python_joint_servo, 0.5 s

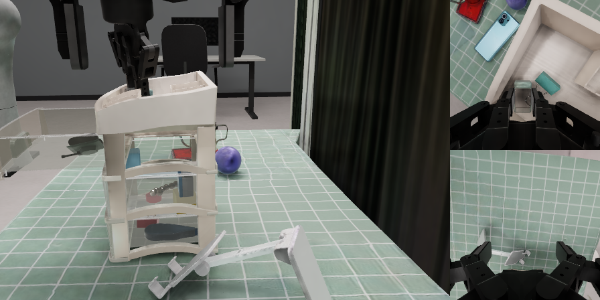R joints -8 -10 -12 -128 -2 119 21, 463 -421 293, 0 0 -100, -99 -10 0, 85. L joints 50 -42 -83 -129 -32 113 -93, 387 -25 223, 2 23 -97, 57 -80 -18, 22. Camera 493 -677 308, 6 96 -29, 100 -6 0
right.servo_j([-0.134, -0.166, -0.214, -2.241, -0.041, 2.077, 0.365])
right.gripper.move(0.085)
left.servo_j([0.869, -0.728, -1.449, -2.257, -0.553, 1.976, -1.616])
left.gripper.move(0.022)

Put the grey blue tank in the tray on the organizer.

left.servo_j([0.871, -0.728, -1.449, -2.257, -0.553, 1.982, -1.616])
left.gripper.move(0.033)
